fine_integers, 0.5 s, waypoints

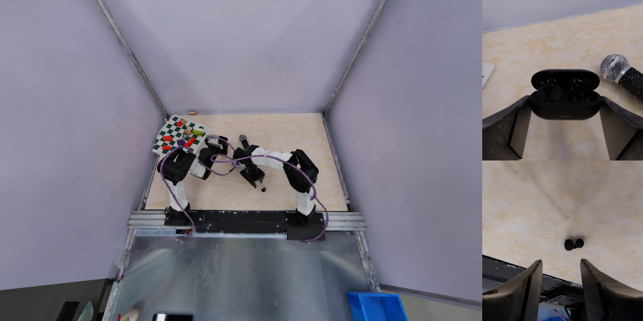R 184 -76 62, -5 -6 -100, 67 -74 1, 40. L 435 132 102, 95 -32 -4, -32 -95 1, 69. Camera -186 -29 974, 49 4 -87, 1 -100 -4
18355,-7608,6164,28930,11107,-1087,3979,43475,13193,10210,20907,-3303,20005,6862

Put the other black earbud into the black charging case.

17733,-7283,4848,28728,11534,-1605,3924,43471,13191,10188,20910,-3265,19978,2744
